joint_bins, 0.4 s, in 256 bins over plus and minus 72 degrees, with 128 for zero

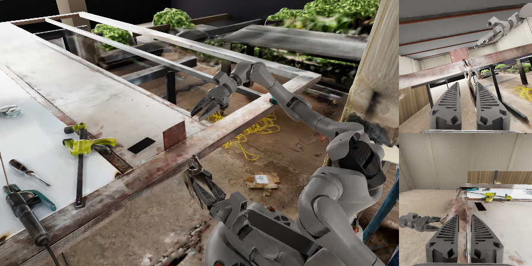R joints 10 -27 -40 -81 44 -52 67, 547 129 90, 0 94 -33, 100 1 2, 38. L joints 138 5 -27 -157 -14 -10 -14, 387 270 -92, 98 -17 14, -13 -96 -25, 50. Camera -136 821 641, 58 -60 -55, -72 -70 0

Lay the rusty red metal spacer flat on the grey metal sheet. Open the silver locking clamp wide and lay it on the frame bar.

131 127 123 131 133 131 126 84 129 130 128 128 128 127 130 107
